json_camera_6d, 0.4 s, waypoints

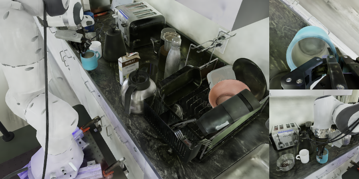R -285 -190 1138, 0 70 71, -95 -22 22, 8. Camera 775, 0 -70 -71
{"arm": {"position": [-0.285, -0.190, 1.138], "rotation": [-0.314, 0.676, -0.667, -0.950, -0.224, 0.220], "gripper": 0.008}}

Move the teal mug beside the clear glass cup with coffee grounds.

{"arm": {"position": [-0.287, -0.210, 1.152], "rotation": [-0.487, 0.621, -0.614, -0.873, -0.348, 0.342], "gripper": 0.000}}
